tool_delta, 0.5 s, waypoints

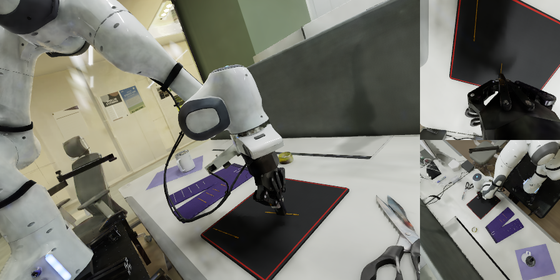R 55 312 464, 2 100 1, 63 -2 77, 0. Camera 353, -8 20 98, 93 37 0

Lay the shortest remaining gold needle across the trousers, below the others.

R510490484502501502499
